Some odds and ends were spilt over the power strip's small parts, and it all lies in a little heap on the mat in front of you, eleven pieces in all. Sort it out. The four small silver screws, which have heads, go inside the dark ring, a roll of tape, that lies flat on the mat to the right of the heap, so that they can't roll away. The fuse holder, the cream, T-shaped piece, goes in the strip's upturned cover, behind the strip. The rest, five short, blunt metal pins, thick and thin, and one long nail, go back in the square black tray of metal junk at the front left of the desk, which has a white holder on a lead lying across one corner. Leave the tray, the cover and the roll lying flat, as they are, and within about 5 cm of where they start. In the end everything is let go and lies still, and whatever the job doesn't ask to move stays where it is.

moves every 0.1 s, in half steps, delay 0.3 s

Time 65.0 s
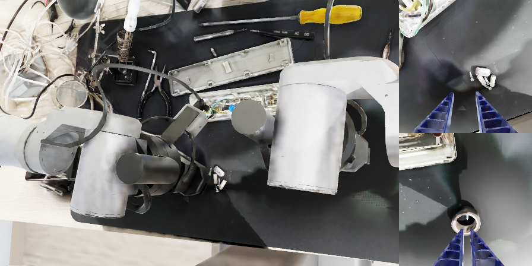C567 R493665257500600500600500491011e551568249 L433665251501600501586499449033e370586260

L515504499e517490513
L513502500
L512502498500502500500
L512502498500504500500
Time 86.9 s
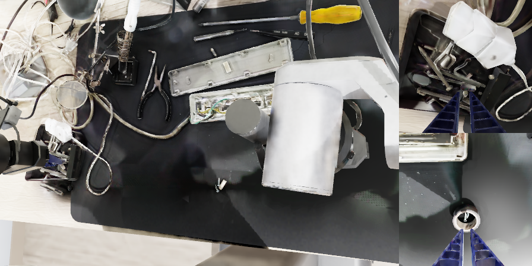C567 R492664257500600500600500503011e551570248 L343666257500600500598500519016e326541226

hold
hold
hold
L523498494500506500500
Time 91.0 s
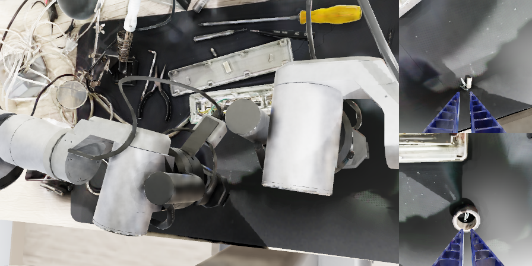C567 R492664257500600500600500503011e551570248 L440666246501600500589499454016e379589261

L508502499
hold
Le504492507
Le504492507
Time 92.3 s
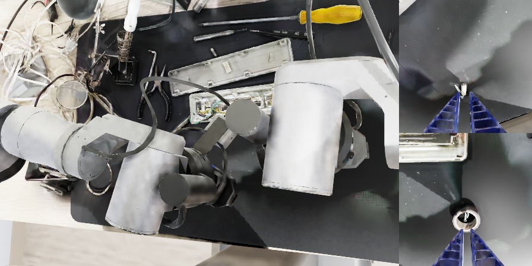C567 R492664257500600500600500503011e551570248 L443668247501600500586499449016e382587263

L501512497
L501510497
L501506497
L501504497
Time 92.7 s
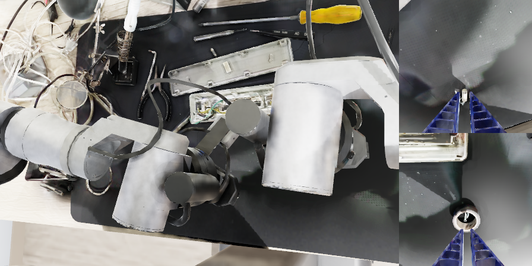C567 R492664257500600500600500503011e551570248 L443671247501600500586499449016e382588263

L501504497500500500494
L501502497500500500494
L501500497500500500492
L501500497500500500493
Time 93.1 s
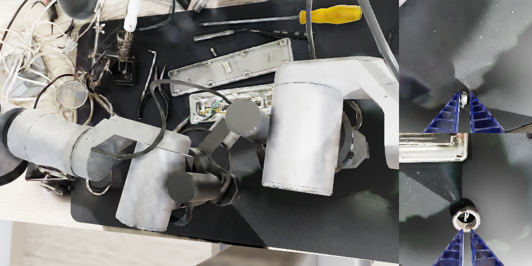C567 R492664257500600500600500503011e551570248 L443673247500600500586500449014e383589262

L501500497500500500495
L501500497500500500495
L499500498500500500495
L500500500500500500504
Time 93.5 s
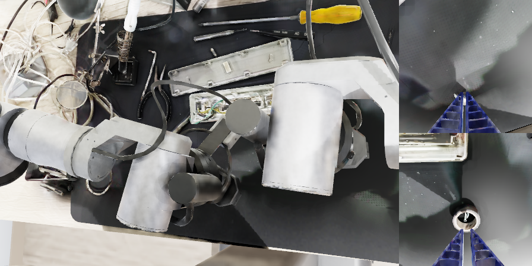C567 R492664257500600500600500503011e551570248 L443673247501600500586500449006e383589262

L500492500
L500482500
L501460502
L501442504
L504460505
L502488506
L499498503
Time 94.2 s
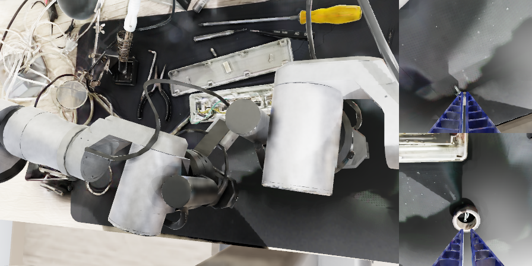C567 R492664257500600500600500503011e551570248 L443667246500600500586500449006e383587263

hold
hold
hold
L475498502500496500500
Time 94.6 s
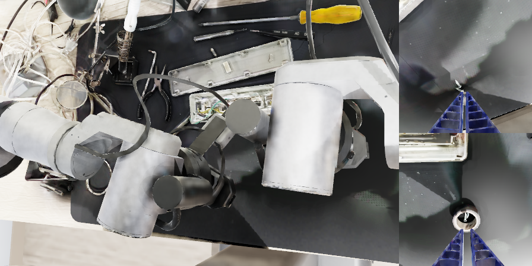C567 R492664257500600500600500503011e551570248 L443664246501600500586500449006e382585264

L450496502500490500500
L435496501500486500500
L434494499499488498500
L434494499499488498500
L434494499500488500500
L435494501500488500500
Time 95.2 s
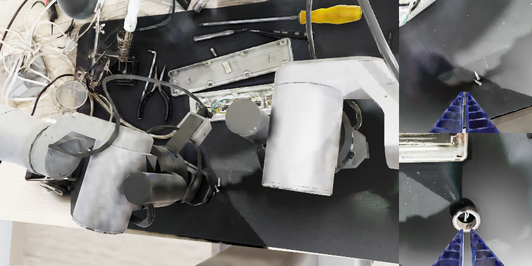C567 R492664257500600500600500503011e551570248 L433663247500600501589500455006e372583263

L435494501499488498500
L434494499497488499500
L432494500498488501500
L433494502500488500500e436468454
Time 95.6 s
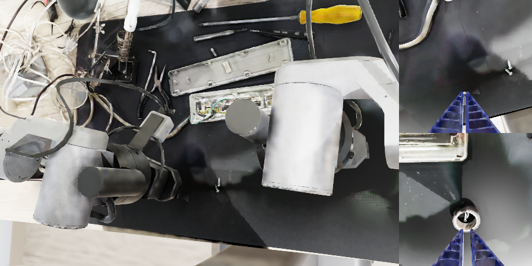C567 R492664257500600500600500503011e551570248 L418662248500600501593500463006e357578259

L435494501499488498500e438466449
L434496499499486498500
L432496500500486500500
L432494500500488500500
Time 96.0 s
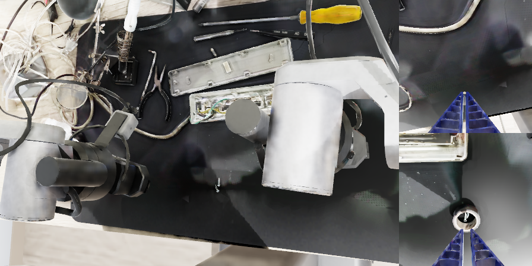C567 R492664257500600500600500503011e551570248 L404661249500600500596500471006e344570251

L433494502500488500500
R477502495500502500500 L431494502500486500500
R453502491500506500500 L431496502498486501500
R437502488498506501500 L430496505498488501500
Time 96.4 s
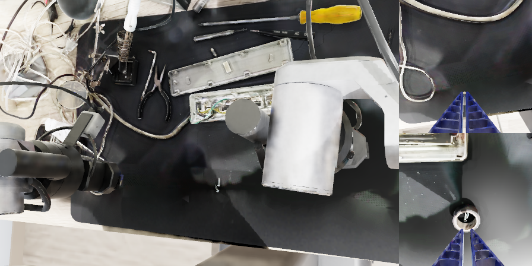C567 R492664257500600500600500503012e550570248 L390659249501600500598500480006e333559242

R435504488500506500500 L429498509500488500500
R433504489500506500500 L428500512501486502500
R434502486500506500500 L429502514501486502500
R435502488500506500500 L432504517500486500500
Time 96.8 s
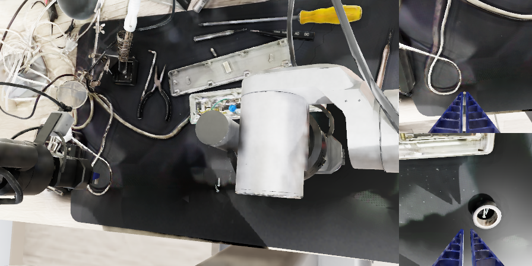C567 R483664255500600500600500499012e544575252 L376658250501600500599499489006e328548234

R434504486500506500500e441538507 L431504521500486500500
R435504488500506500500e441536505 L431506526501486502500
R432502487498508501500 L431508528501486502500
R433502489500508500500 L433512527500486500500
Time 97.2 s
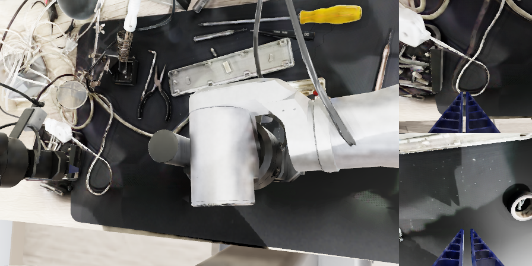C567 R469664253500600500600500494012e532582256 L362658253501600500600499498006e326540229

R434502491502506499500 L431514528501486502500
R435504488500506500500 L440528522501486502500
R435504488500506500500 L453540518500488500500
R442502490500506500500 L473538507498494501500
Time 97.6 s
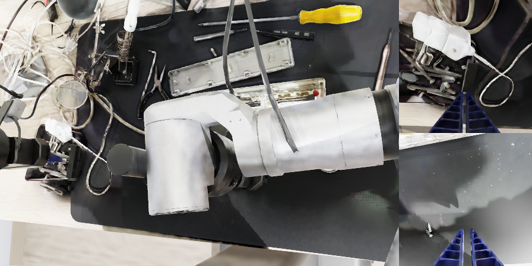C567 R455665250500600500599500488012e519588257 L349660259501600500600499508006e326539227

R451502491e449494511 L488532502
R473502496e471486514 L497520499500500500514e498522494
R492502501 L497508497500498500507e497512491
L497494497
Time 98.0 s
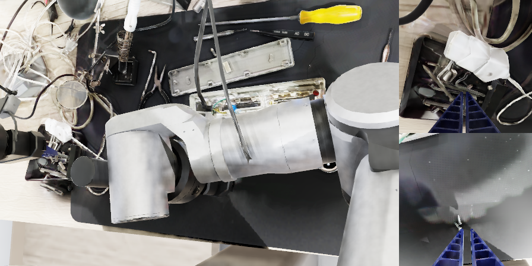C567 R442665247500600499599500484012e507590257 L341667262501600500599499514006e326543229

L497484499
Re498486511 L499464498
Re496484512 L500450500
L501466502
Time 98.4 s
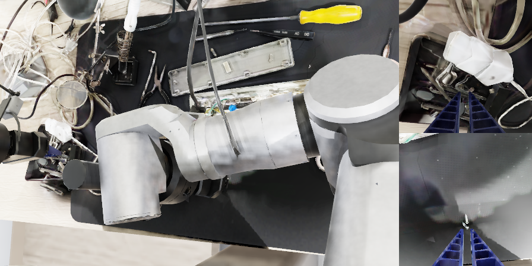C567 R440666247500600500599500484012e504588259 L341667262501600500599499515013e326544228

L501472502500502500540
L500466500500502500540
L499468504503500501533
L503476501500500500514
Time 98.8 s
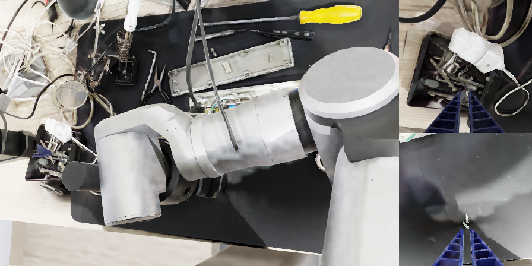C567 R440666247500600500599500484012e504587260 L341660262501600500599499514020e326538226

L500478500500500500505
Re497488510 L499480503
Re497486510 L500484500
L500486500
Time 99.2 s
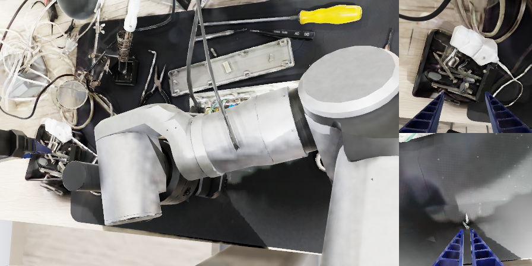C567 R440666247500600500599500484012e504587260 L341654262501600500599499514059e326534225

L500488500
L501488502
L501486502
L499492503
